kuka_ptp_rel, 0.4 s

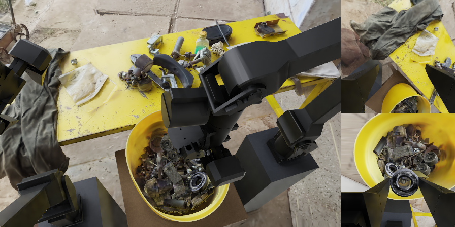R joints 85 76 56 -61 -2 -7, 13 -36 107, -2 16 -99, 100 5 -1, 47. L joints 3 56 61 -75 0 -47, 192 289 194, 35 2 -94, 72 -65 26, 85. Camera -171 89 592, 52 -16 -84, -28 -96 1

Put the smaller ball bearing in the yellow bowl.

R: PTP_REL {A1 7.62, A2 7.71, A3 -6.82, A4 14.92, A5 1.17, A6 4.76}
R: GRIP(1.5)
L: GRIP(86.0)
